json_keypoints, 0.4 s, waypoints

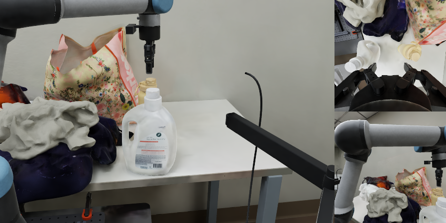R 532 -357 329, 0 0 -100, 100 -5 0, 85. Camera -603 -396 611, 93 -2 -37, -2 -100 0
{"arm": {"points": [532.2, -357.5, 448.8, 479.5, -354.9, 329.0, 584.1, -359.7, 328.7]}}

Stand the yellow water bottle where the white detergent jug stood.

{"arm": {"points": [653.6, -345.6, 416.9, 603.1, -330.5, 297.0, 703.6, -360.1, 296.7]}}
